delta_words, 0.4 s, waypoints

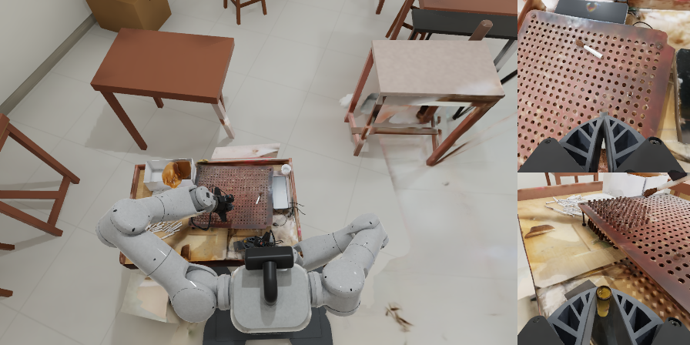R -88 1320 337, -78 46 43, 49 0 87, 11. L -149 1232 473, 41 88 24, 28 13 -95, 6. Camera 1379, -2 89 46, 100 2 0

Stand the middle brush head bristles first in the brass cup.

R right 0 tipright 1 close 11 L right 21 up 14 near 105 tipaway 9 ccw 5 tipright 36 close 6
